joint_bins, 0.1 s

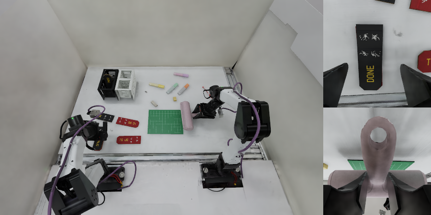R joints 0 103 66 -54 -20 90, 309 -210 59, -1 34 -94, -100 -1 0, 29. L joints 21 58 30 -32 15 25, 211 360 56, 55 -6 -83, -10 -99 0, 88. Camera -110 19 852, 52 -3 -85, -4 -100 0

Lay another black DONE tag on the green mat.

128 128 128 128 128 128 0 130 132 126 133 129 129 254
